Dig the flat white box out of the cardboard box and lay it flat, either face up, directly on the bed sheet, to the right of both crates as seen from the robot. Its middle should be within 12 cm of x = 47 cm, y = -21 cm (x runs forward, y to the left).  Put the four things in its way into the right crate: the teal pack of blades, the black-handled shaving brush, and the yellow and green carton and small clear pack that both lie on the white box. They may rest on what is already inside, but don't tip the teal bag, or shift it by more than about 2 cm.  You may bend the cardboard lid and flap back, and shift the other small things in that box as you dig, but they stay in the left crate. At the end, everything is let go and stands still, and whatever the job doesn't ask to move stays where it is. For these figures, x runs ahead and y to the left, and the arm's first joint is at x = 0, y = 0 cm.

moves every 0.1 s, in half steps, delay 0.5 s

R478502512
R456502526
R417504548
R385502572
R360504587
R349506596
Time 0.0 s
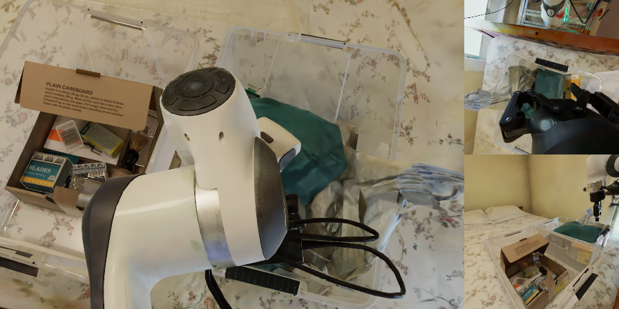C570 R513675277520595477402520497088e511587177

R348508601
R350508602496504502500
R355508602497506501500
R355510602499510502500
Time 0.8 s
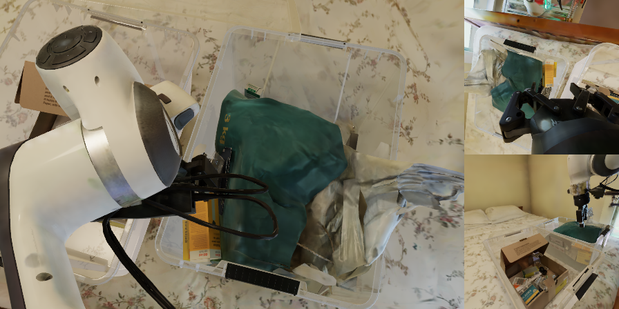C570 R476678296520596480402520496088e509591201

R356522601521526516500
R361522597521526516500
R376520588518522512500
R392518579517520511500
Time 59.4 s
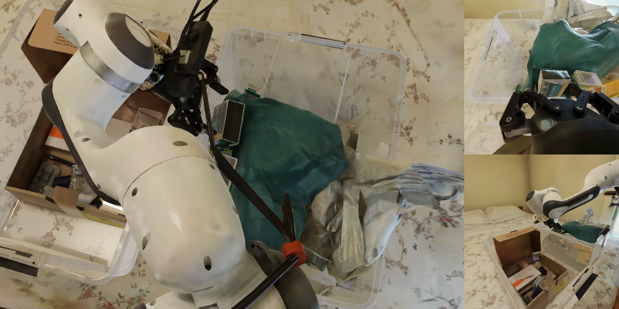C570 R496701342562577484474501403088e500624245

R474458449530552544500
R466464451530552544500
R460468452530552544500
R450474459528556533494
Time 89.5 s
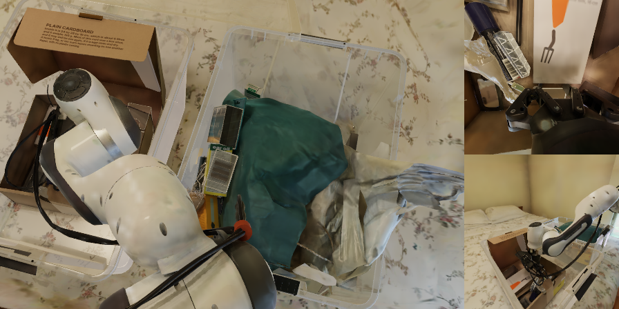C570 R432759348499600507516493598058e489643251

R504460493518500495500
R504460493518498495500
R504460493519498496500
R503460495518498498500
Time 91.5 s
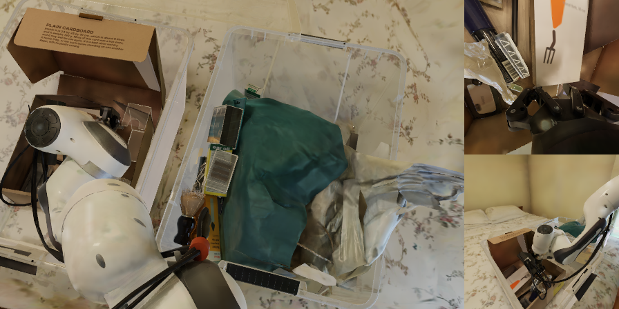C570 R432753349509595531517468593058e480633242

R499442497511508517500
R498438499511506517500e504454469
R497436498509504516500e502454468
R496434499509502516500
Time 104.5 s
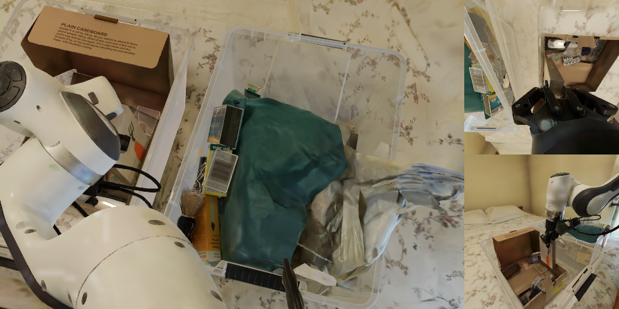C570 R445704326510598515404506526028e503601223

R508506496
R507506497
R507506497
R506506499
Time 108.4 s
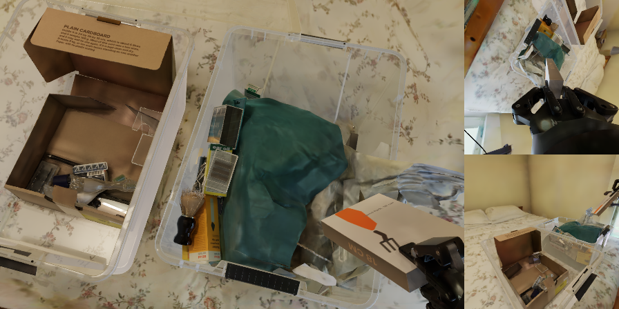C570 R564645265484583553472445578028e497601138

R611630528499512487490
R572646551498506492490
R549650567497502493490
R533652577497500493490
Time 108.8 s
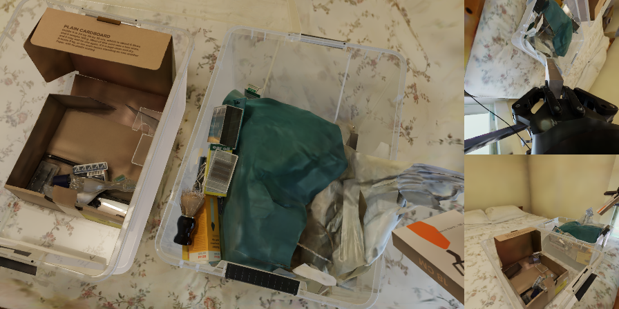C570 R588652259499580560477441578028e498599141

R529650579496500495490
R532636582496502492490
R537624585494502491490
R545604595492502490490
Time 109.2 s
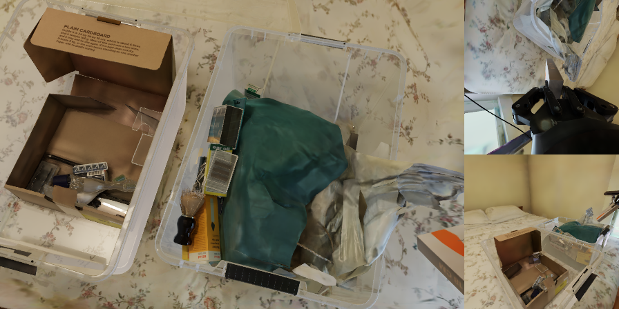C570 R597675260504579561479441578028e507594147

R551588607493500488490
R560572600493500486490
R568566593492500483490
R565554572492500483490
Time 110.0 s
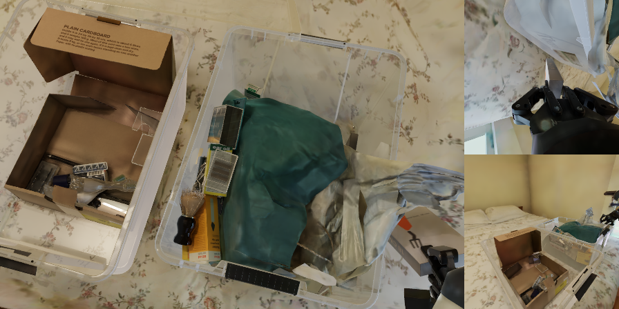C570 R593713277502579562482439578028e531588178

R539484543501496488490
R536482543502496489490
R534482542501498491490
R532486538500498493490
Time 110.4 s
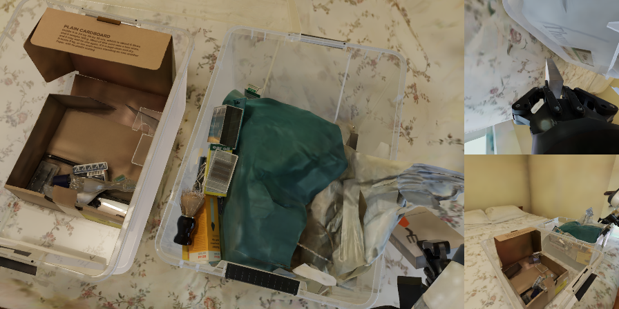C570 R596721279504580559481442580028e531589191

R524490528499498494490
R517496518
R507500507
hold
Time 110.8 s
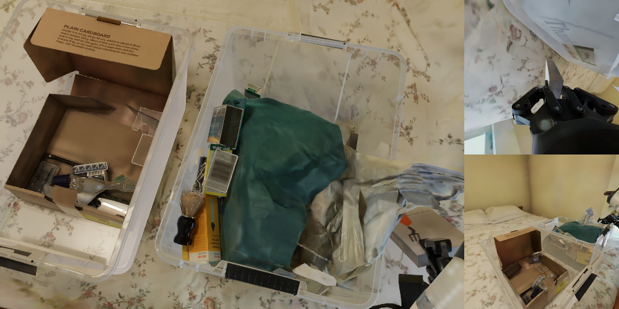C570 R598720281505580560480442579028e531589194

R498498496
R498496496
R497496498
R495496497
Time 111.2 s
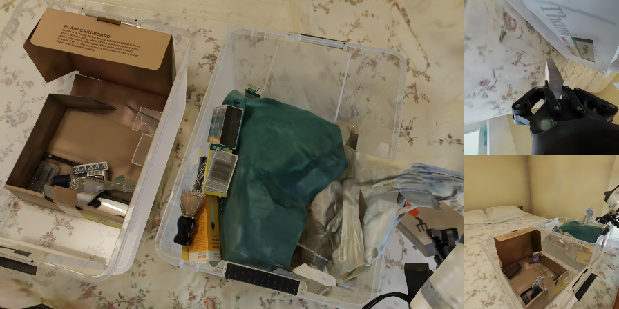C570 R601719285507580560476443579028e530590198

R494496498
R494496498
R494496498
R494496498
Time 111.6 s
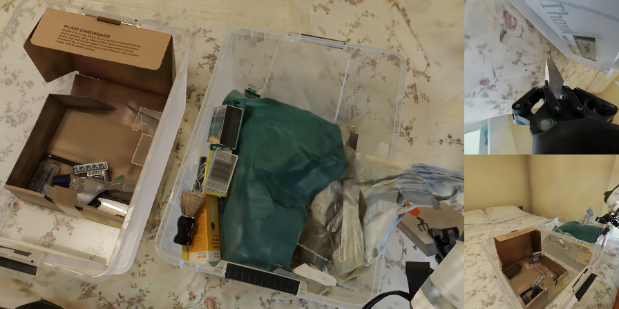C570 R601720284507580559477443579028e530590199

R495498497
R495500497
R496502495
R498502496
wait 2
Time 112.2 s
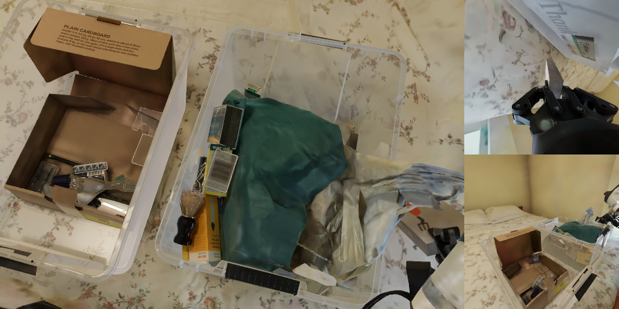C570 R601719285507580560478443579028e530590198

hold
hold
R501506498
R501512498
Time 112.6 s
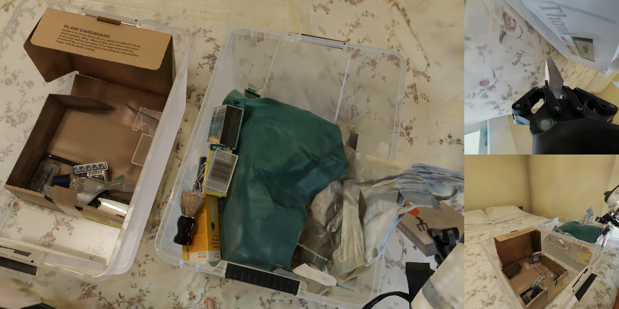C570 R601719284506580560478443579028e530590198

R503518499
R502522501
R506526502
R506530502
R509532501
R511532502
R511532505
R513526506
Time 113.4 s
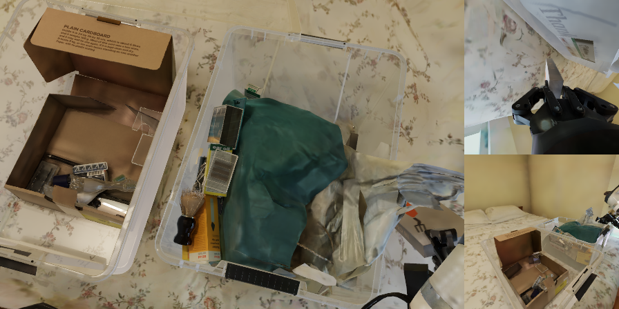C570 R600720284505580560479442579028e530590198

R513526509
R517524511
R517526511
R518528512500500493490
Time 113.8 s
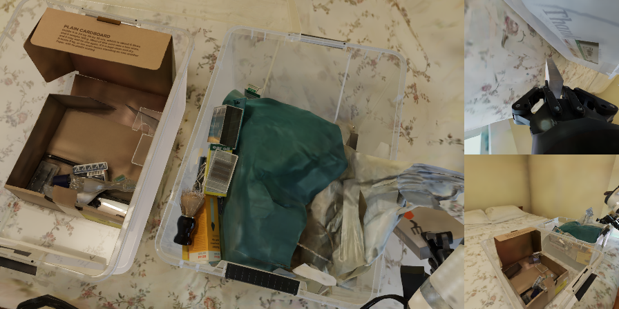C570 R599724283505580560479442579028e530591201

R518530512500500493490
R518530512
R519530511
R519530511
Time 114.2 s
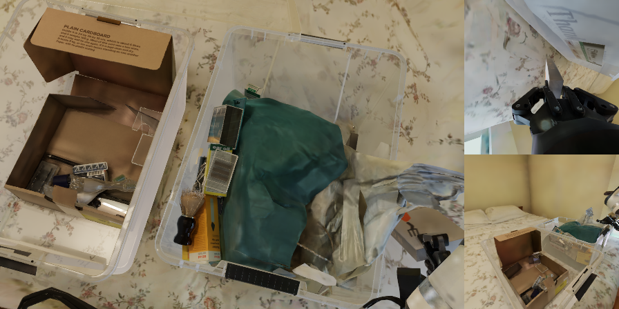C570 R598726283504580560479442579028e530591203

R521530512
R521526512
R519520511
R518518509
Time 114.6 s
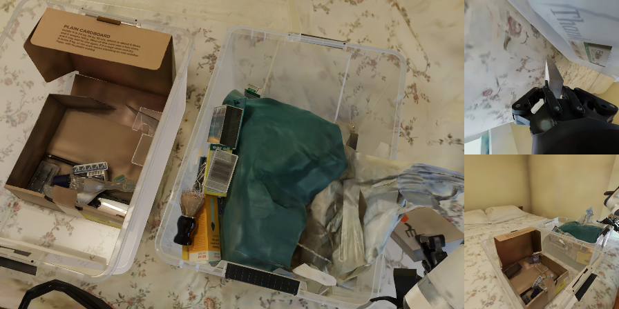C570 R598729283505580560479442579028e530592206

R516518508
R516518508
R516518508
R513518506
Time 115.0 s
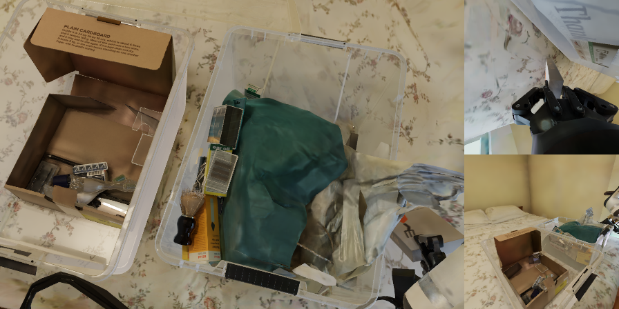C570 R599731283505580560479442579028e530593209

R509516501
R504516498
R500500500500500500490
R500500500
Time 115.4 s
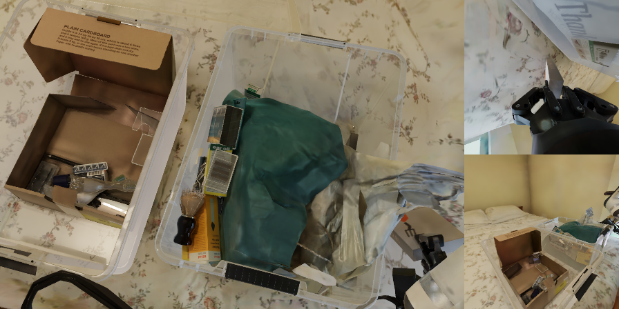C570 R600731284506579561478441578028e530594210

hold
hold
hold
hold
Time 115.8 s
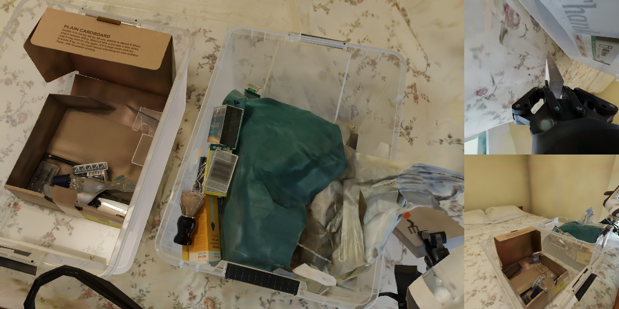C570 R601731285507579561477441578029e530595211

hold
R497502501500500500514
R496502502500500500510
R498508496500500500510
R501510491
R504510486
R507512483
R506516480504500501506
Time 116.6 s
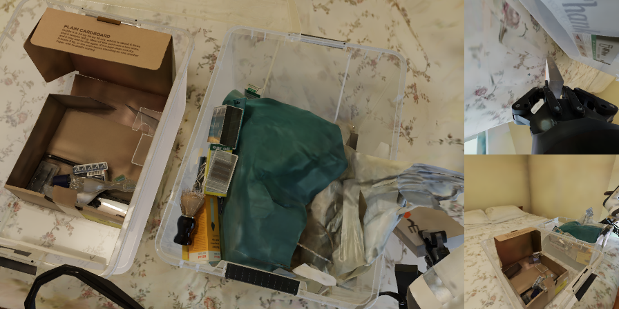C570 R601732285507579561477442578036e530595212

R506520477504500501506
R504526476504500501509
R503530478504500501505
R502532479504500501509
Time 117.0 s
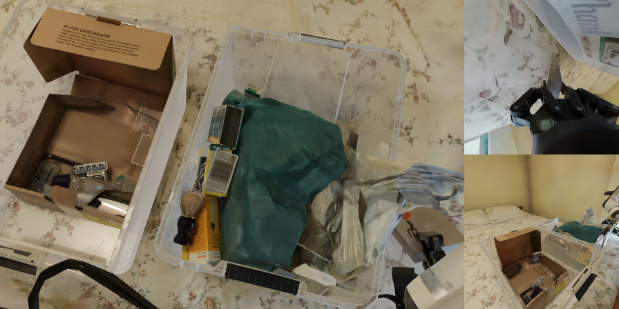C570 R602736283507580560477443579038e531596215

R501534484504500501506
R501532488504500501509
R500528493504500501506
R503522499503500499509
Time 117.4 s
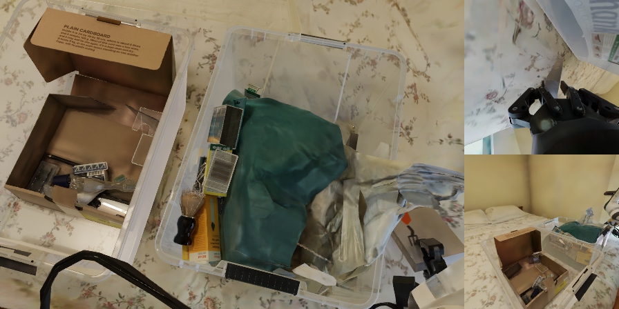C570 R603741279507580560477443579050e532599219

R505516503503500499505
R506506509504500498507
R507498512
R507490512
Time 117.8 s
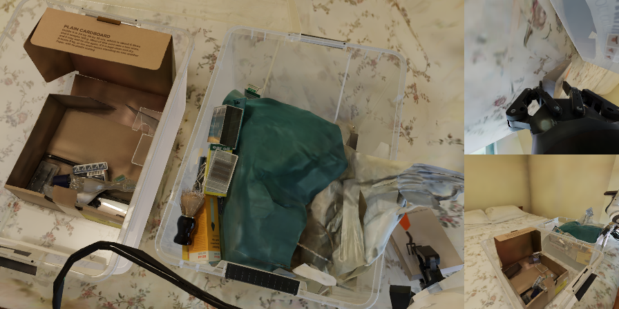C570 R603749276507580560478442579061e534602224

R507482512
R507480512
R505480511
R504482508
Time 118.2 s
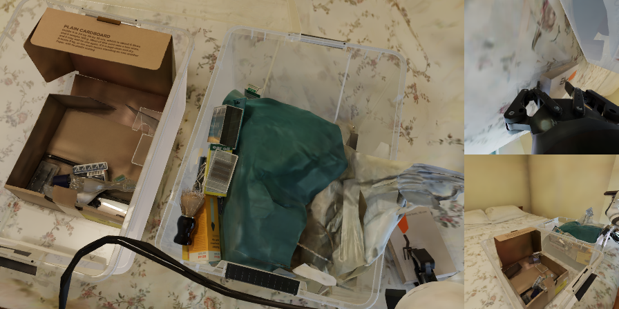C570 R603753275507580559478443579070e534605228

R501484506
R499486504
R499486502
R497490501
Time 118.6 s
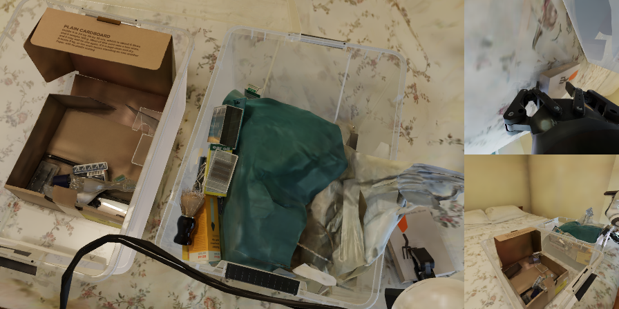C570 R603753276507580560477443579070e535606229

R497494498
R494498494
R493502493
R494504491
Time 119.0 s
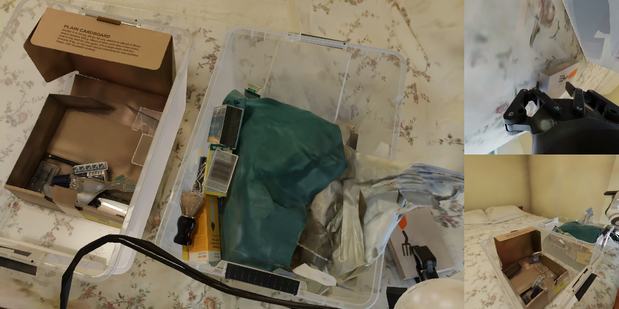C570 R604752277507579561477442578070e535605228

R496504492
R496504495
hold
hold
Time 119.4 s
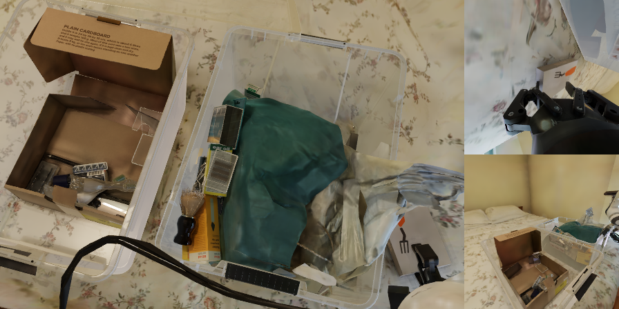C570 R604751278508578562477441577070e535605227

hold
hold
R502498489499500502505
R504496479499500502505
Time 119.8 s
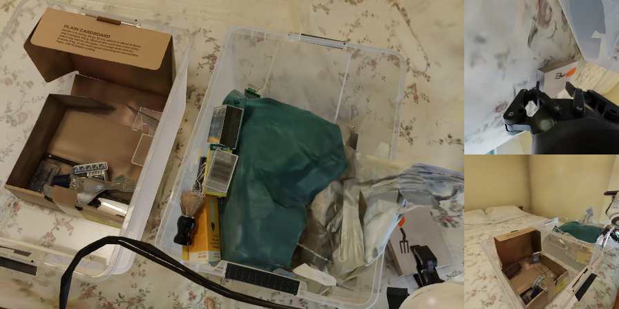C570 R604751277507578562477441578070e535605227

R507494468500500500509
R508492462500498500505
R508486462502498501509
R506482466502498501506
R503462473503498502506
R499444480
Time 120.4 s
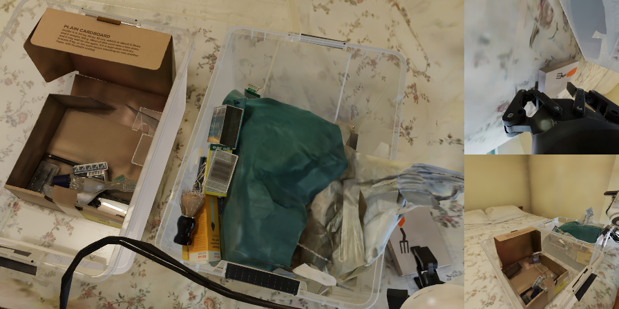C570 R604751275508579561478442578077e535604226

R496418492
R493398503
R488390514
R483388522
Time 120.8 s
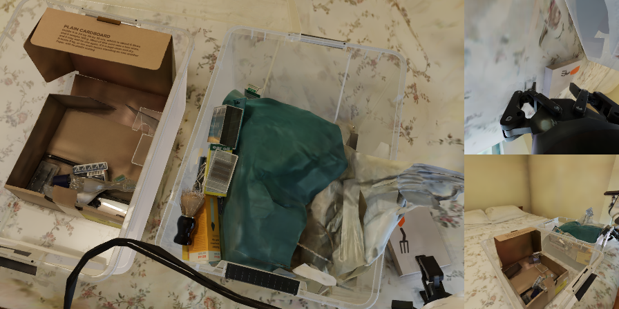C570 R605750269508579560477443579086e536602222

R481408521
R482428517
R484458509
R489480502
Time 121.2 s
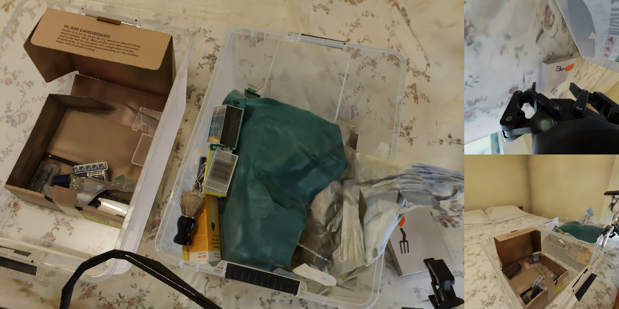C570 R606739269507579561475442578086e535596212

R491496499
R495502497
R498504499496502502500
hold
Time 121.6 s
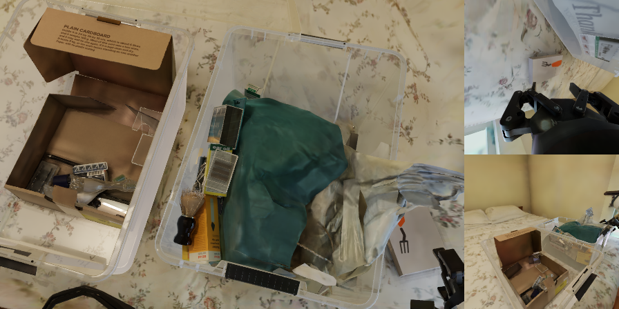C570 R605726272507578563475441577086e533591199

hold
hold
hold
hold
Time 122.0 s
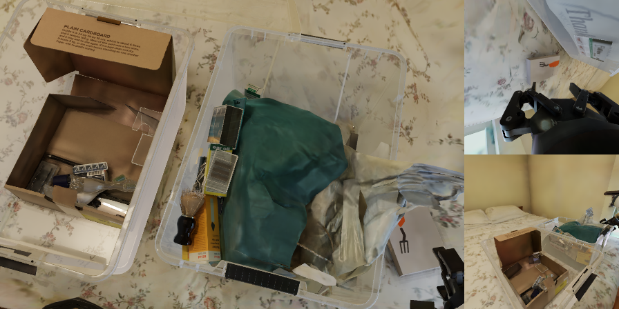C570 R604725272507578563476440576086e533590196

hold
hold
hold
hold
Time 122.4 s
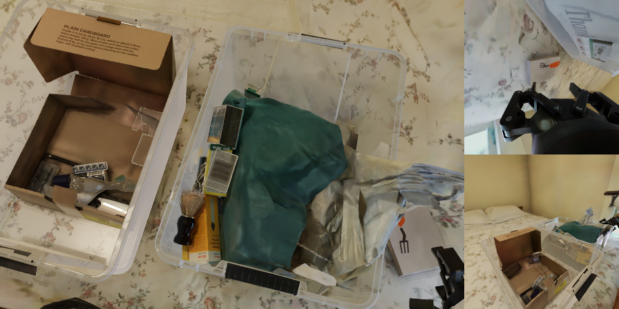C570 R603726272507578562477441577086e533590196

hold
hold
hold
hold
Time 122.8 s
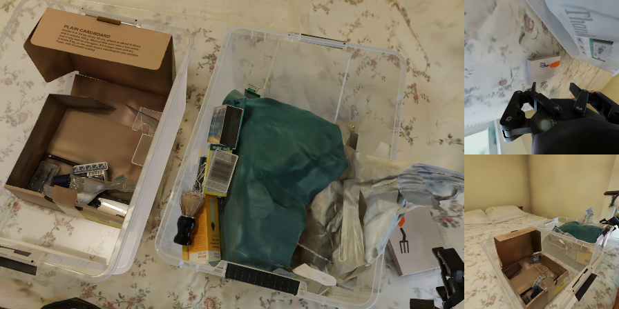C570 R603726272507578562477441577086e533590196

hold
hold
hold
hold
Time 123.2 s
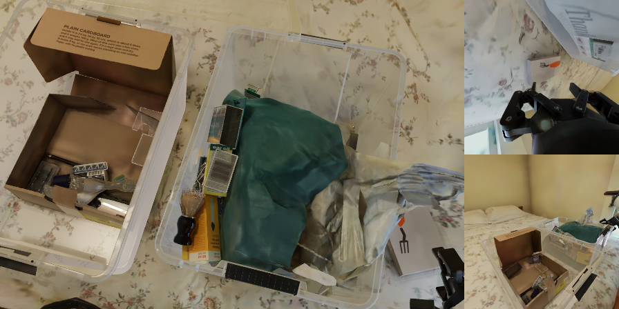C570 R604726272507578562477441577086e533590196

hold
hold
hold
hold
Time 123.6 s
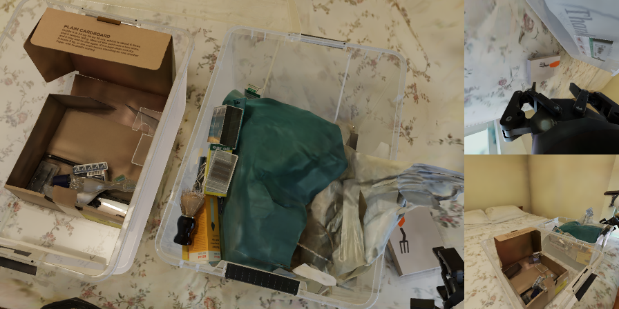C570 R604725272507578562477441577086e533590196

done
